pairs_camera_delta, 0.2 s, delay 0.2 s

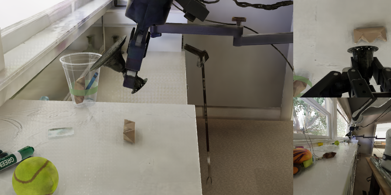R -32 -35 754, -25 90 36, -4 36 -93, 24. Camera 344, 0 -93 -36

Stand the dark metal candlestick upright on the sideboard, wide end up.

position x=+14 y=-4 z=+47 rotation rx=-1.9 ry=-15.6 rz=+17.1 grip=-24
